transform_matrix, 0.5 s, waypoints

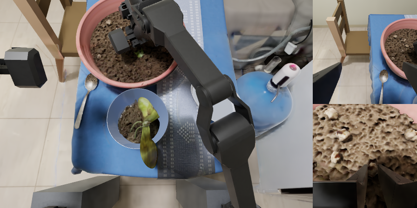R 528 21 95, 45 23 -86, 46 -89 0, 11. L 349 255 287, 77 1 -64, 0 -100 -1, 86. Camera 149 -16 632, 28 -3 -96, 0 -100 3
right matrix: 0.768 0.457 0.449 0.528 0.392 -0.890 0.234 0.021 0.506 -0.004 -0.863 0.095; gripper: 0.011
left matrix: 0.640 0.003 0.768 0.349 -0.007 -1.000 0.010 0.255 0.768 -0.012 -0.640 0.287; gripper: 0.086

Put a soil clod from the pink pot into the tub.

right matrix: 0.768 0.456 0.449 0.509 0.392 -0.890 0.234 0.011 0.506 -0.004 -0.862 0.124; gripper: 0.000
left matrix: 0.640 0.003 0.769 0.349 -0.007 -1.000 0.010 0.255 0.769 -0.012 -0.639 0.287
